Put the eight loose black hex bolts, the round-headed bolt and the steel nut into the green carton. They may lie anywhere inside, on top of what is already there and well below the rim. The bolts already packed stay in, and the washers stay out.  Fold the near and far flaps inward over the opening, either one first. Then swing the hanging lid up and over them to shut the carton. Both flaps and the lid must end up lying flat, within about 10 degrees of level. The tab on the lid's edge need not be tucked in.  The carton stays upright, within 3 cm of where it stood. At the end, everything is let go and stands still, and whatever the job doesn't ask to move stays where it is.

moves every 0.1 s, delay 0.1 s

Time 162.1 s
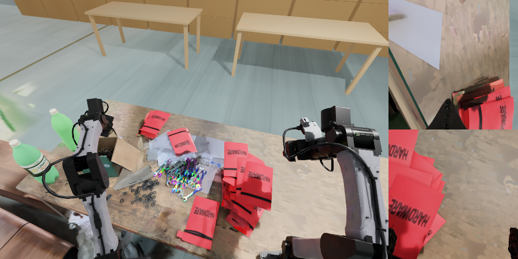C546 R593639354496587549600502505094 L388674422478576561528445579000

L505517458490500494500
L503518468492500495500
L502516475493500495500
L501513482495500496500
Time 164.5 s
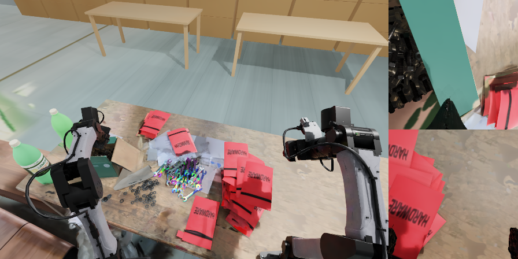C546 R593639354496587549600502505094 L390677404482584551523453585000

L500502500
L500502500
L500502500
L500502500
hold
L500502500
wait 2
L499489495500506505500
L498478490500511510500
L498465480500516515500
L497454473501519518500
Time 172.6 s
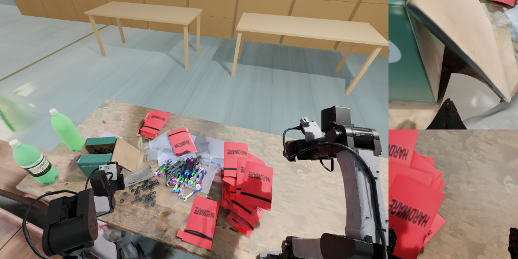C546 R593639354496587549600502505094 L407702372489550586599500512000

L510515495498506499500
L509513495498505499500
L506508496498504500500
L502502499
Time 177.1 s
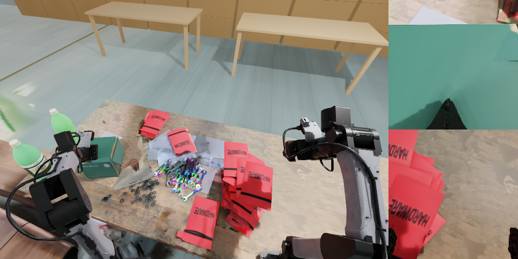C546 R593639354496587549600502505094 L380682393498568573600499504000

L497488487496497500500
L503471476496497500540
L509454465496497501540
L514440451498497501540
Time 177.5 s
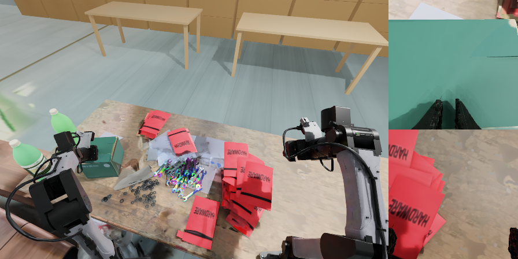C546 R593639354496587549600502505094 L382680390499571571600497504038

L516432443499497502540
L513451455499497502533
L510477469497498499514
L508497483495499498500
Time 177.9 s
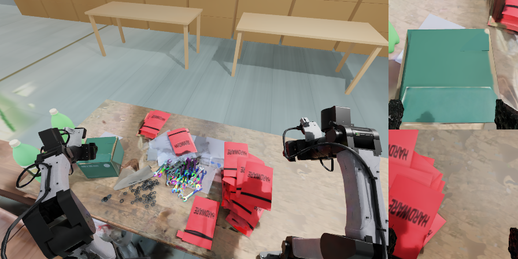C546 R593639354496587549600502505094 L384663379495567574600502506078

L505504487494499497500
L504502489496499498500
L503500490496499498500
L501499492
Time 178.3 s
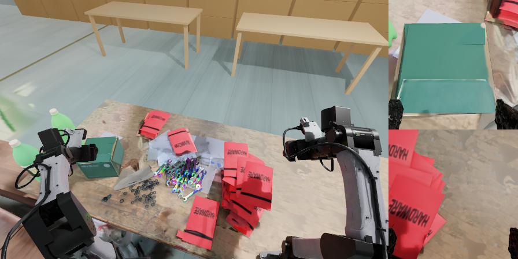C546 R593639354496587549600502505094 L385663377496570572600500505078

L500496494
L499494497
L498492499
L498491501502500502500
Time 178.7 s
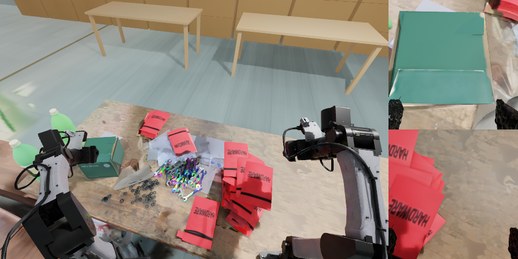C546 R593639354496587549600502505094 L386665375498572569600498506078

L498491501502500502500
L498492501502500502500
L499495501
L499498500
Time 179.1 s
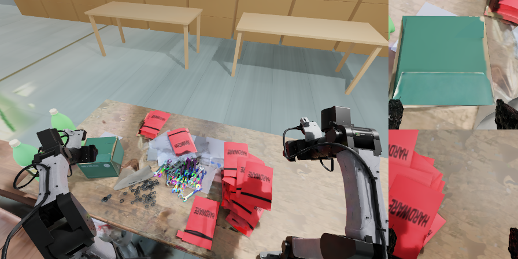C546 R593639354496587549600502505094 L385663375497571570600499506078

hold
hold
hold
hold
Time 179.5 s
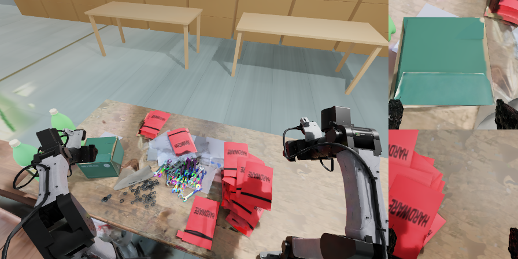C546 R593639354496587549600502505094 L385663375497571570600499506078

hold
hold
hold
hold
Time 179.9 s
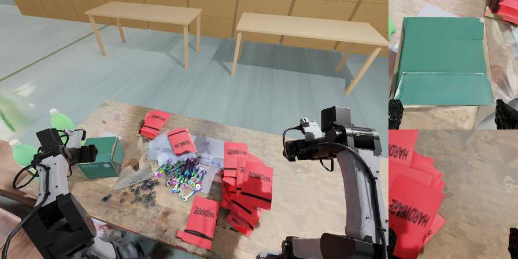C546 R593639354496587549600502505094 L385663375497571570600499506078

hold
hold
hold
hold
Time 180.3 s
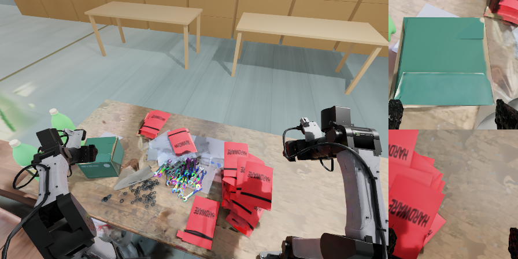C546 R593639354496587549600502505094 L385663375497571570600499506078

done
